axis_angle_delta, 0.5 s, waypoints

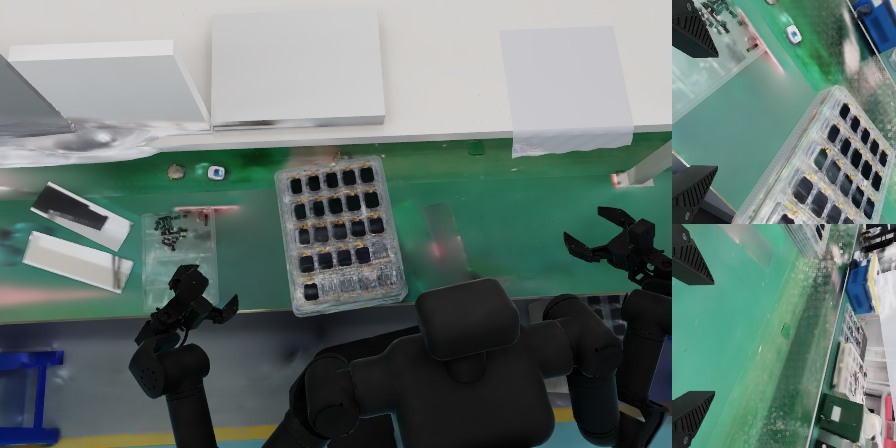R 272 -451 139, 75 31 -58, 38 -93 -1, 108. L 317 443 146, 49 -36 -80, -75 -64 -17, 108. Camera 20 222 1492, 27 -6 -96, -22 -98 0

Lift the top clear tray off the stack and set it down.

left position: 4.9 -9.1 -3.3; rotation: 0.44 0.32 -0.84 35.5
